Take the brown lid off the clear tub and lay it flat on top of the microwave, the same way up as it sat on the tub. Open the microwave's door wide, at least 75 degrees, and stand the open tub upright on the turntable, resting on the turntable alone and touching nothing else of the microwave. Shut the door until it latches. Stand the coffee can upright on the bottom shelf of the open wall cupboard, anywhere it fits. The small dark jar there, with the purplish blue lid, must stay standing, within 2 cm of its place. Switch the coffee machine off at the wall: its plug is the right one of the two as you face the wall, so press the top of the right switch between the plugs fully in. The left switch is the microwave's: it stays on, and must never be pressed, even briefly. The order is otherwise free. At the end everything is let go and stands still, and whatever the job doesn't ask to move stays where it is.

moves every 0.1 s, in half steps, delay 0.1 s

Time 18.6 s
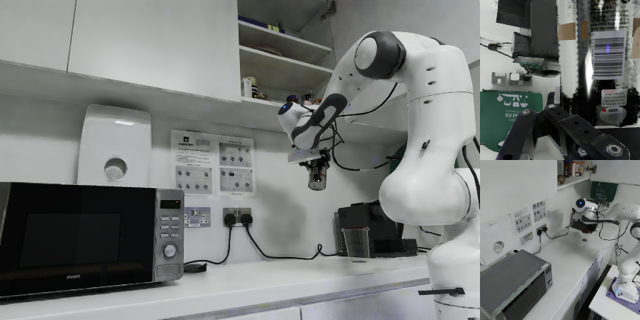C485 R590436550550554568419501559073e598405395

R502300479513468511490e483502453
R497298472518468507490e480504455
R495296466521466502490e475504459
R490296460526468498490e472506461
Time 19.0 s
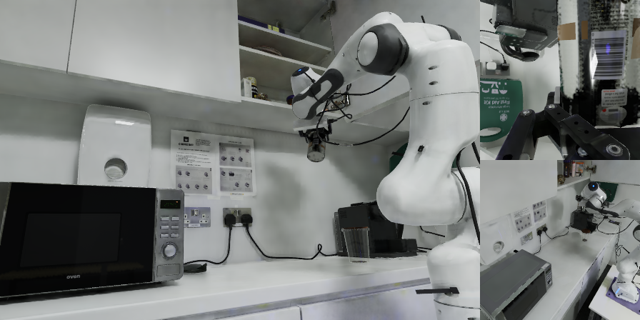C485 R590403545532554578410491543073e596405386

R486298453530468493490e468506466
R482304449532470489490e466508470
R480312445532472486490e464508474
R479324444534476485490e465508479
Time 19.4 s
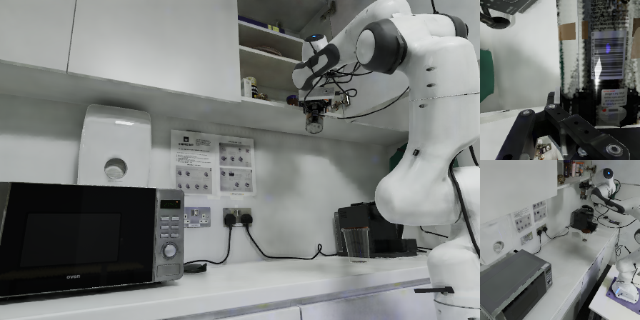C485 R587372536517543589404488525073e593406379

R477336445533478484490e464508484
R477350445533482484490e465508489
R478366449530484483490e465508493
R480382455528488484490e468506496
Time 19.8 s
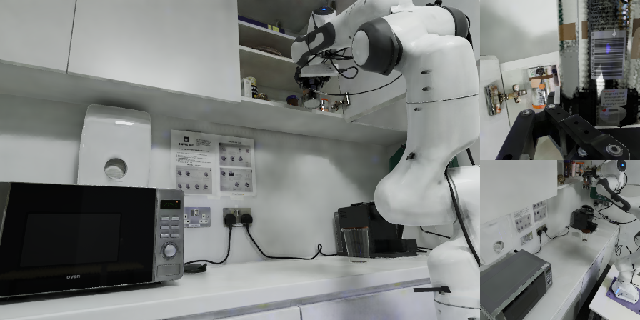C485 R582348525507528596401492509073e589408375

R482400461525492487490e470506500
R488416469522494489490e475504503
R493434480517498490490e478504507
R500454493514500492490e483502510
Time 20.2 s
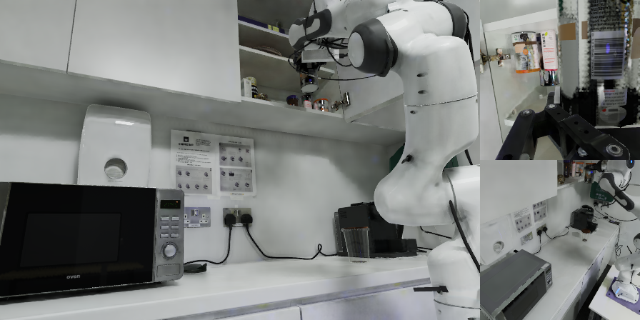C485 R577334517501517598400498501073e586409372

R505470504509502496490e487500512
R508482511507504500490
R511486515507504500490
R511486515507504500490
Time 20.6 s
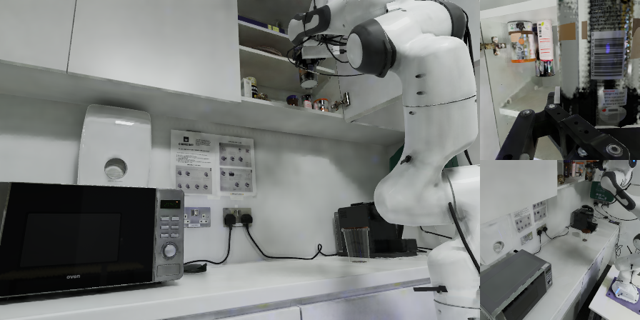C485 R576331515500515599400500500073e585409372

R511488515506504501490
R509492513
R505494511
R502494506
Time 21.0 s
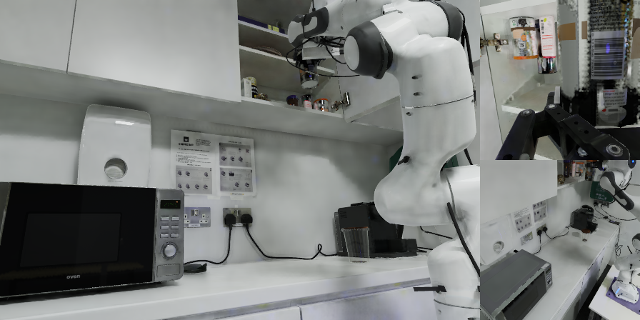C485 R577330516501513599400500501073e584409373

R500494503
R499496498
hold
hold
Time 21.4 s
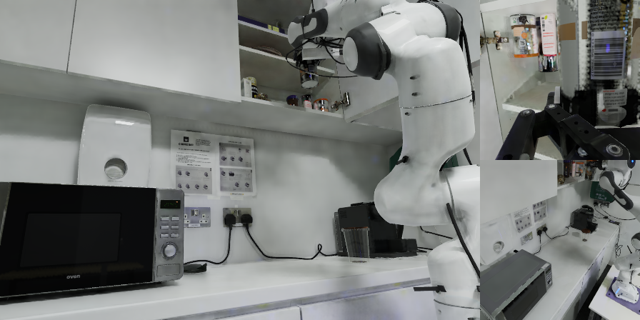C485 R578330517502512599400500502073e584409374

hold
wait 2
R500504530
R499506560500498500490
R498504586
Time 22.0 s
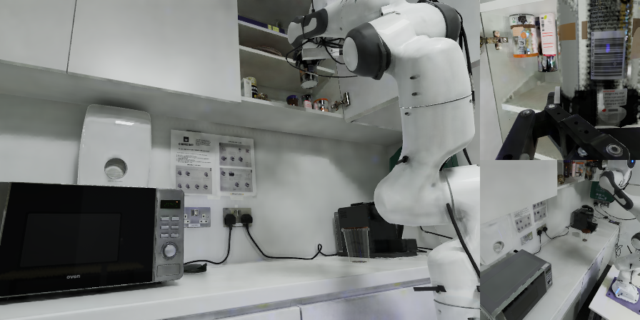C485 R577330517501512599400500501073e584409374

R502500600502498499490
R504496606
R503492602502498499490
R500490602
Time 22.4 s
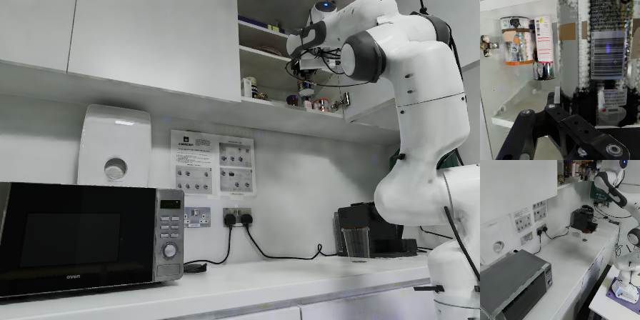C485 R577332530500513599400500500073e586407383

R499488600503496500490
R498486598503496500490
R496486600504494502490
R495488601504494502490
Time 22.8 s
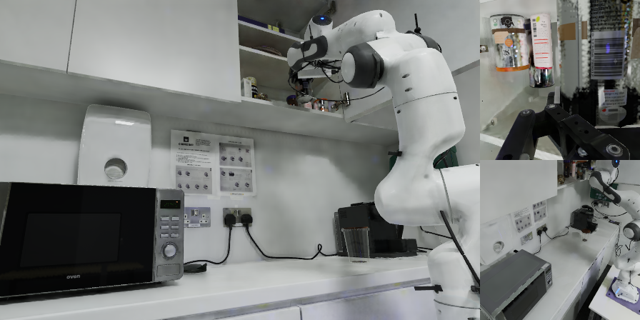C485 R577333546499514599400500499073e592406399

R495488601504494502490
R494496596501494502490
R490506594500492503490
R483516572498492501490
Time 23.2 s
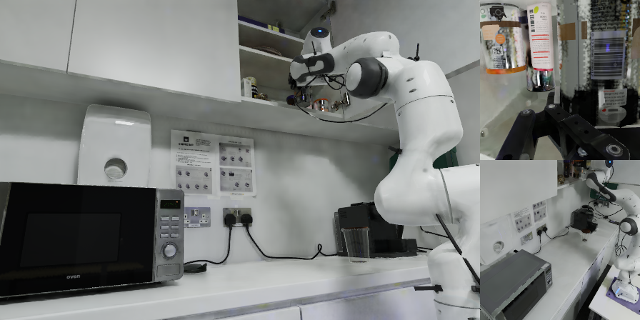C485 R579333561498512599400501498073e600409416

R476522552498492501490
R472524526
R468520506
R464510494
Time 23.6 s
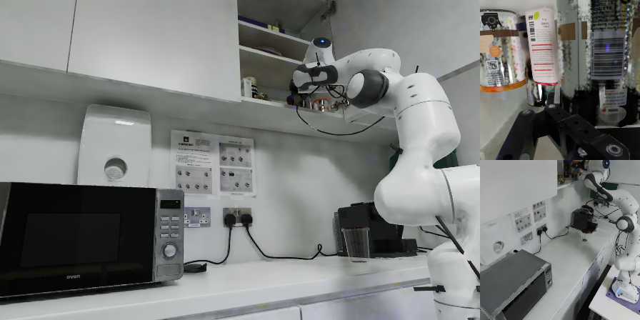C485 R581336570496512599400498496073e603413426

R462508493
R465510493
R468510494
R469510495499500496515
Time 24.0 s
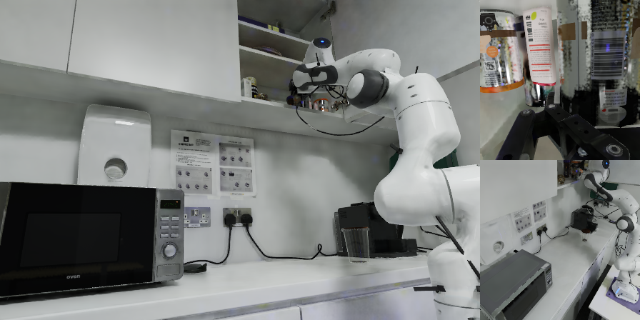C485 R581336570495512599400498495073e603413426

R469510495499500496515
R472510496499500496515
R479510495499500496509
R489510498
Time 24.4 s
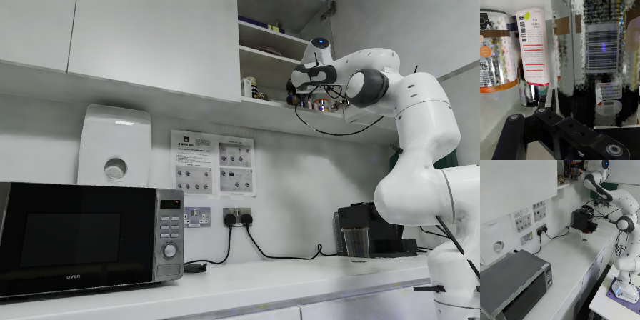C485 R578336569494512599400498494087e603412426

R497508500
R504506502
R507502502
R508500501
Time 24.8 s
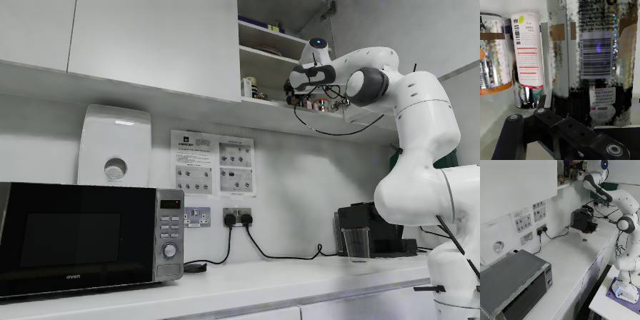C485 R576337569494512599400500494087e602412424

R507498500
R504498499
R505496479
R504494458
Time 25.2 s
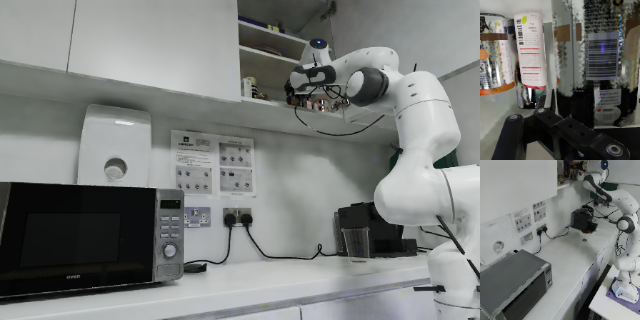C485 R577337569495512599400500494087e602412424

R503496440
R500498428
R498504422496502495500
R496506421498502494500
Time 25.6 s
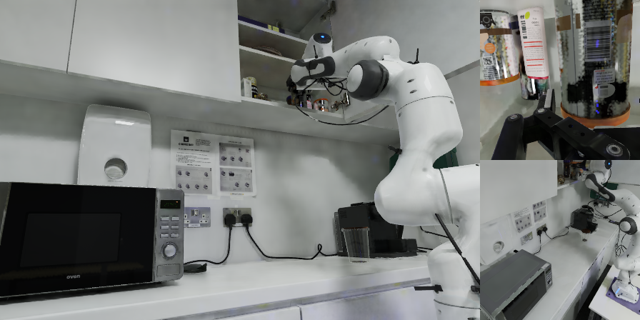C485 R578335563494511599400497494087e601409417

R501508413498502494489
R505506405498502494489
R507506408498502494491
R502506404498502494479
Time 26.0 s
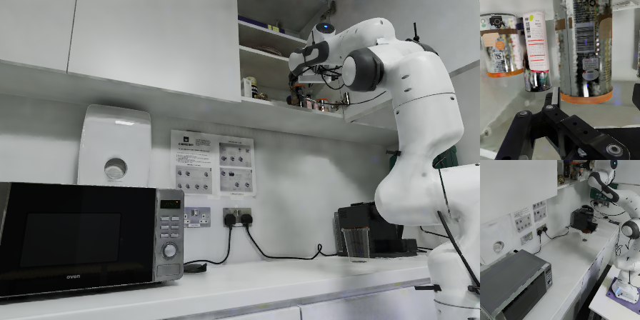C485 R578334550495511599400497495076e593406401

R495508405498498494480
R489510411496496495482
R487514435496494495491
R483516446495494494479
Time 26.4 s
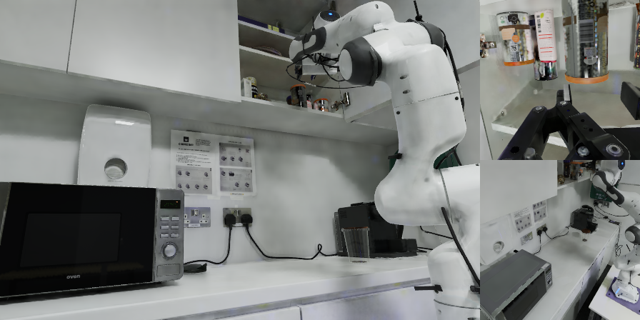C485 R581332538497510599400498497056e588406389

R481518457494492495479
R479516461494492495481
R477514465494492495490
R475512469494490495500
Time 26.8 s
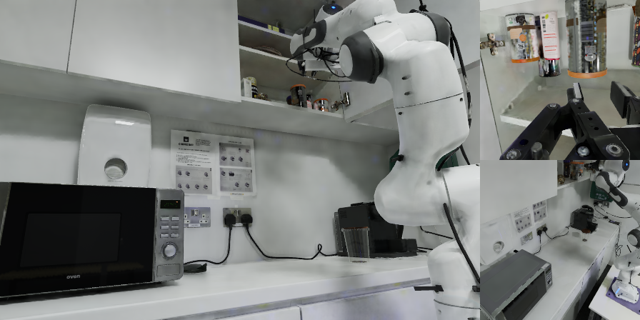C485 R582332529499509600400498499035e585407381

R474512475494490495500
R475510479494490495500
R474510482494490495500
R473510483494488495500
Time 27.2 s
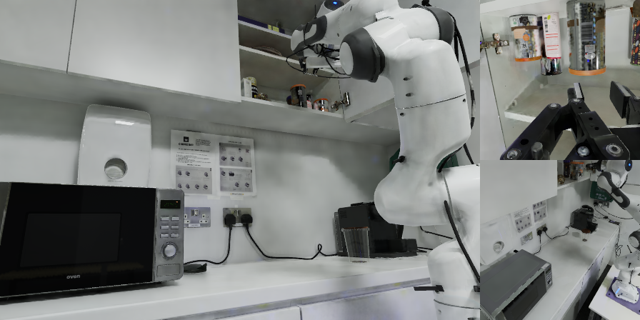C485 R582332525499509600400498500035e584408378

R472510486494488495500
R471510491494488495500
R470510497494490495500
R470510500494488495500
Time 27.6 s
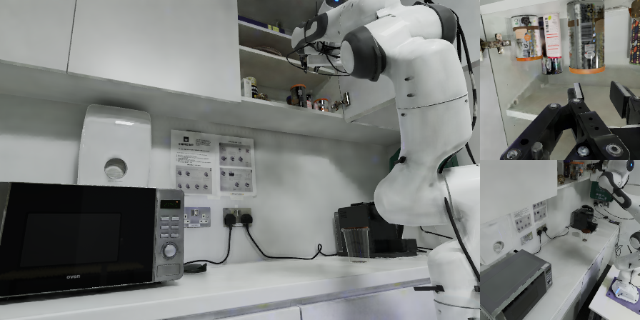C485 R583332522499510600400498500035e583409375

R470510502494488495500
R474506502496490495500
R484500502498494497500
R492498503
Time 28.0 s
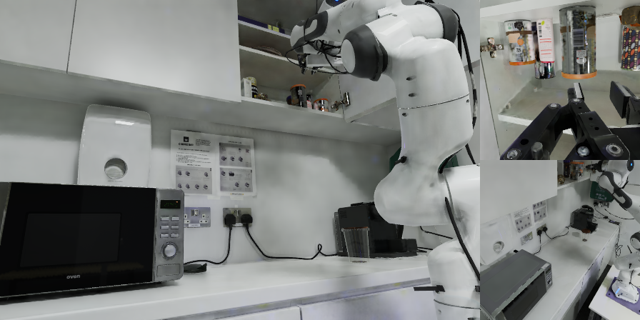C485 R580334522496512599400499496035e584409375

R497496502
R500494503
R500492503
R500494503
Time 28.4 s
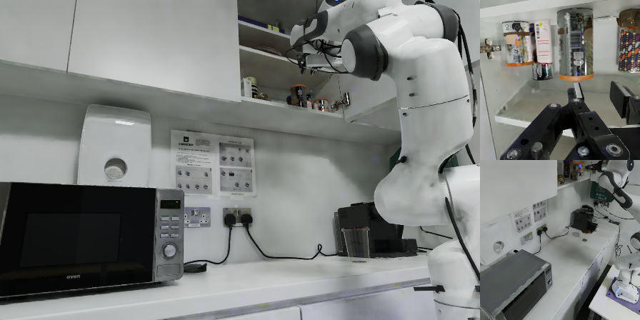C485 R579334522495512599400500495035e584409375

R500494503
R500496503
hold
hold
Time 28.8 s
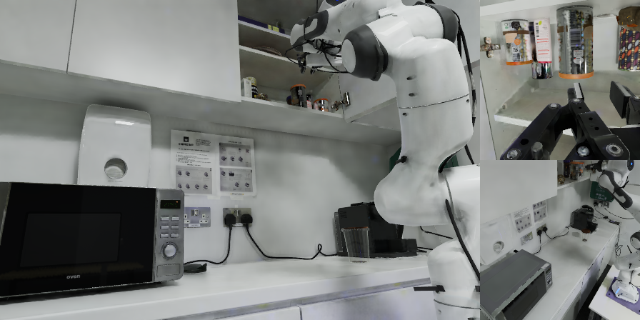C485 R579334522495512599400500495035e584409375

hold
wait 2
R505512506497502502500e501500502
R522538526489502508500e509496508
R548580552475506521500e521492519
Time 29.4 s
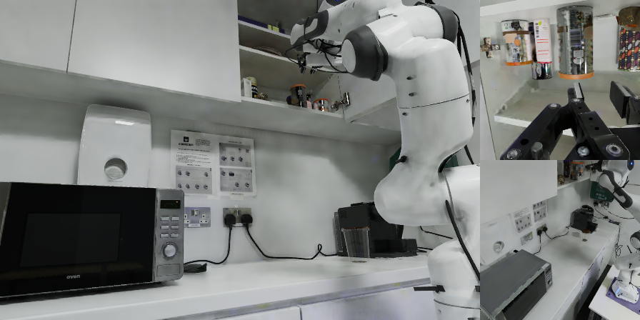C485 R579334523494513599400500494035e585408376

R576630580462510536500e535488534
R599682601449518545500e549484546
R608734614436524552500e558484559
R576680580452520540500e544488542
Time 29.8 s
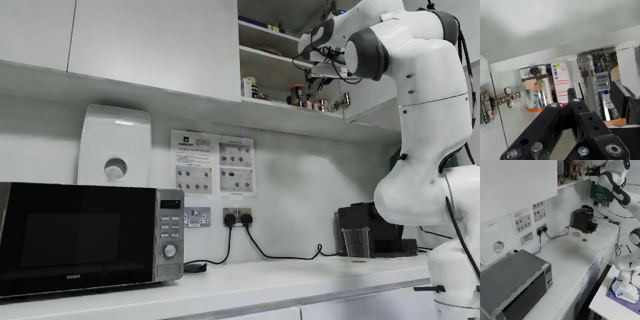C485 R590354534495533594401483501035e589407381

R572708574446524542500e542492551
R572752561434534546500e543494558
R556698539448530533500e532496541
R560736535440536534500e536498556
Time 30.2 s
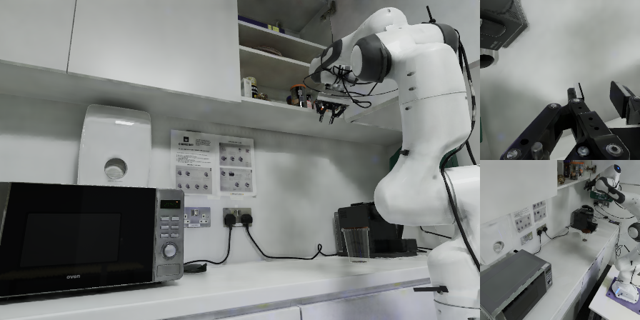C485 R602387547495560580408465520035e596405391

R559774519428546533500e535502568
R546714506443538524500e525502548
R546738496437544522500e525506561
R546756471430552519500e522510568
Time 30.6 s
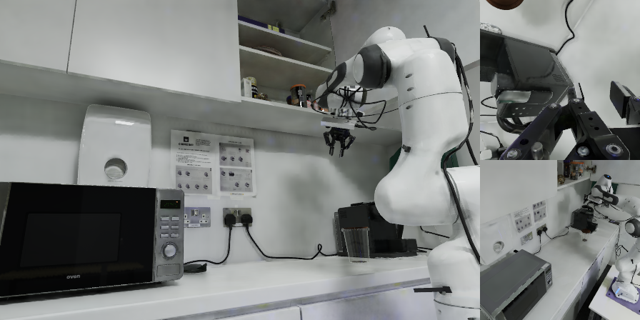C485 R610424552495583556420463547035e601406401

R550782446421560514500e520514575
R538704457443546507500e513512555
R534688448446544500500e510514555
R532668432446546495500e504514549
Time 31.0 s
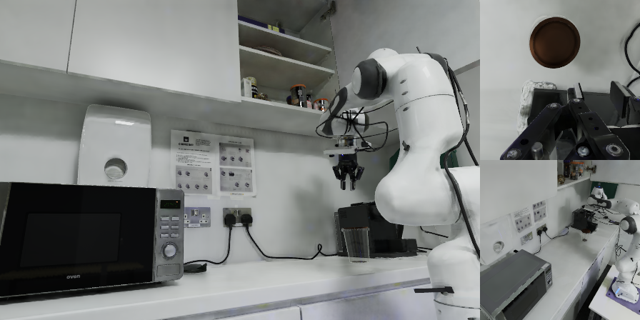C485 R616462547497597523437480575035e604408412

R531658420446546490500e500514544
R527634428455540489500e498514538
R520592446469530488500e496508525
R514548465483520490500e496502508
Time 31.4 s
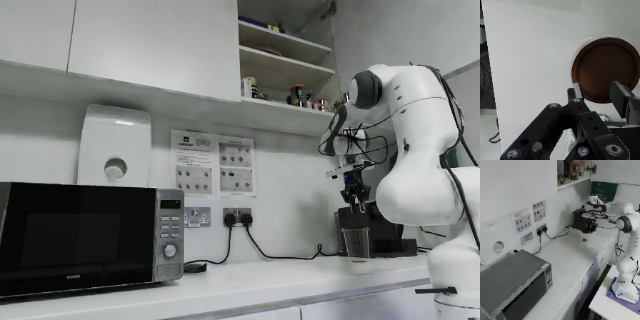C485 R620486538501600497452503588035e605410420

R511516475492512493500
R509500481498508494500
R507496482501506494500
R505496484501506494500
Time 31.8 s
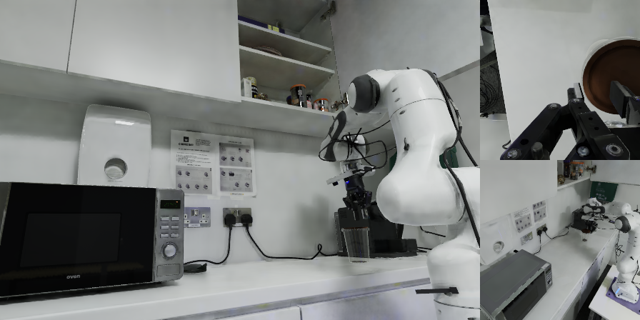C485 R620490536502600492455508589035e605411423

R505496484501506494500
R504498485499506496500
R502498486
R502500489
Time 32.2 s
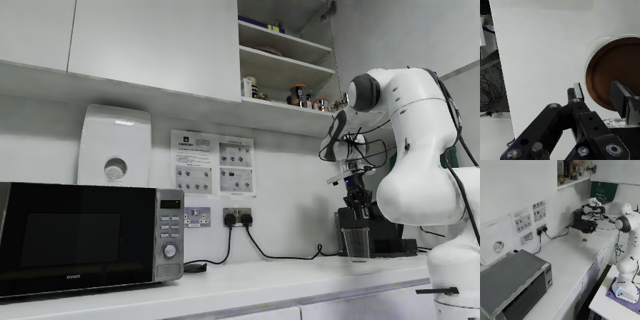C485 R621490535503600492458509590035e605411422

R502502493
R500502497
hold
hold
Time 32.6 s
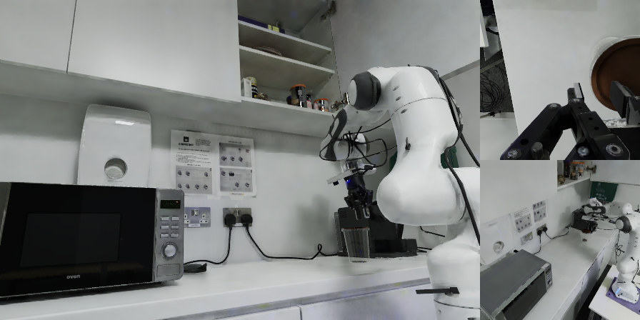C485 R621490533504600491459510590035e605410421

R501500504
R501500504
R501500504
R501500504
R501500504
R501500504
R501500504
R499514506
R499526506
R499532506
R499536506
R499534508
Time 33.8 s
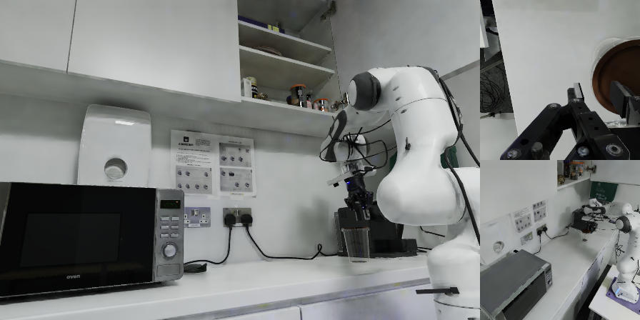C485 R621492533504599491458510590035e605410421

R499532508
R499526508
R498526507
R499526506
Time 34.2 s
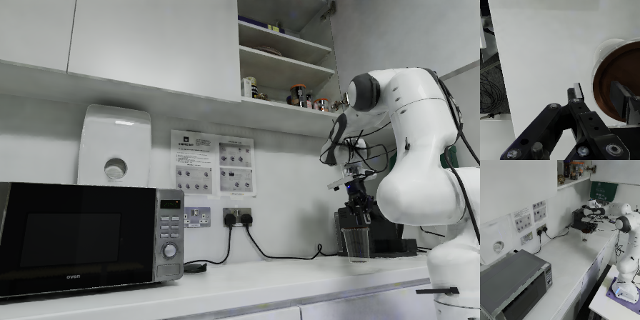C485 R621495534504599490458510590035e605411422

R499524506
R499518506
R499514506
R498510507
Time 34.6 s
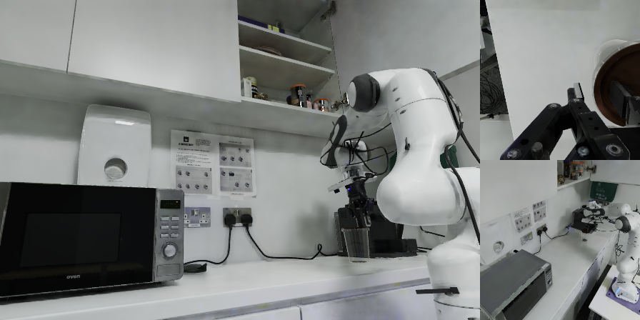C485 R621498533504599490458510590035e605411422

R498508507
R498508507
R499508506
R498508504
R500506503
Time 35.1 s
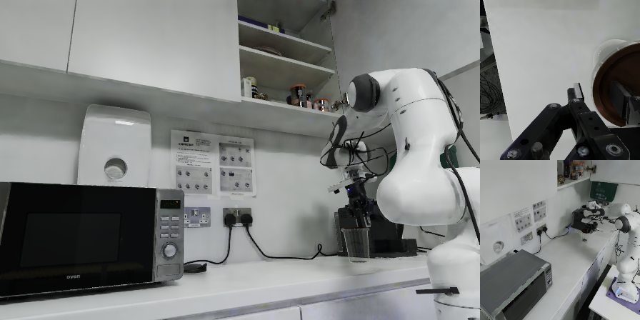C485 R621498534504600491458510590035e605411422

R498504501
R498504501
R498504501
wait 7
R498504501500500500465
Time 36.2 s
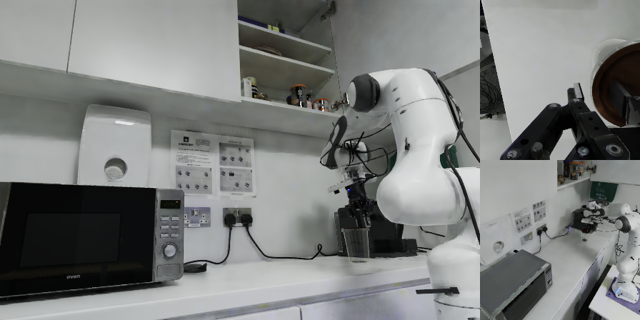C485 R621498534504600492458509590035e605411422

R500502500500500500465
R499502498500500500468
R502504496498500501477
R504504495498500501486
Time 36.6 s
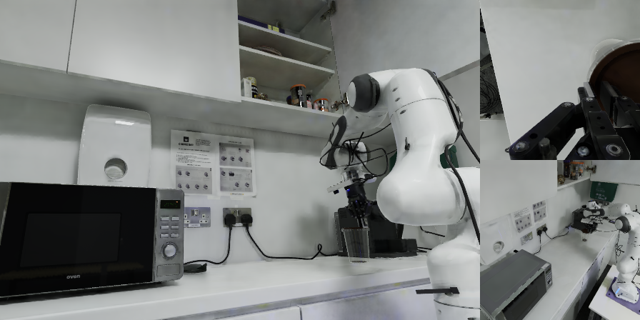C485 R621498535504600492458509590014e605411422

R502502496498500501492
R502502496498500501492
R502502496498500501492
R502502496
R502502496
R502502496
R502502496
R502504496504500502492
R502506496509500506492
R502506496513500508492
R502506496517498510492
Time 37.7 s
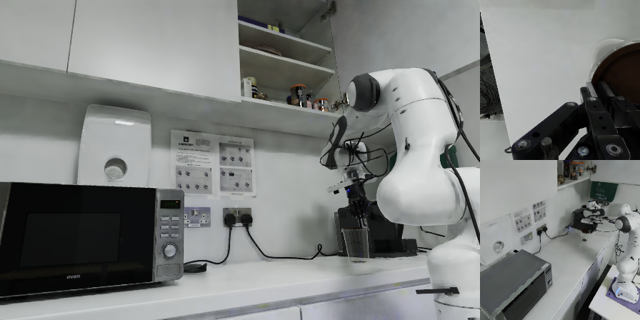C485 R621498535503600494459507591009e605411422

R501506494520498510492
R501506494520496510492
R502506493521496512492
R502506493521496512492
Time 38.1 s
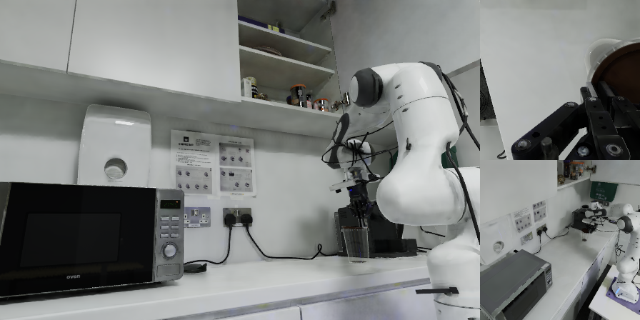C485 R621498535500600502459498591009e605409417

R502506493520496510492
R501506492522496509492
R501506492515496507492
R501506492511496505492
